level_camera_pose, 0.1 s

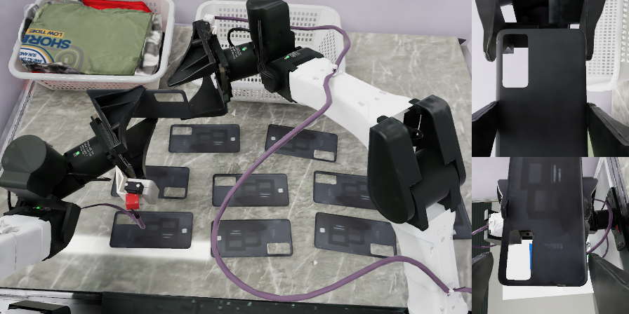R -88 470 357, -95 6 -30, 7 100 -2, 86. L -144 477 331, 84 -5 54, 8 100 -2, 76. Camera 702, 0 89 46, 100 0 0
R478618339405506470507600498086 L464619333584495554508600498076

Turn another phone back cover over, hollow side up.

R476618338405506469507600498086 L464619333584495554508600498063
